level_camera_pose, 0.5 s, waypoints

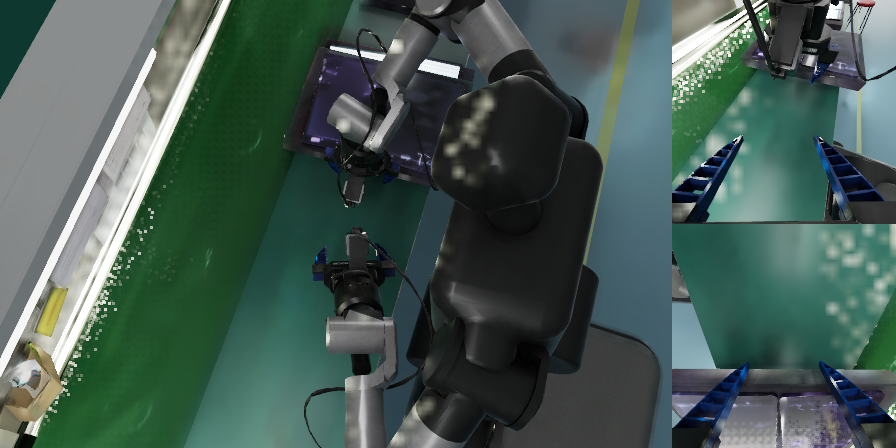R 58 1486 726, 1 100 9, -97 -1 24, 101. L 32 1434 522, -5 60 80, 100 0 6, 102. Camera 1561, 0 93 38, 100 0 0
R515871431501600509403499524101 L508858380495560580600500506102

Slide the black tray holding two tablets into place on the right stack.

R515874433502599510403499524102 L507859378494561579600501507102
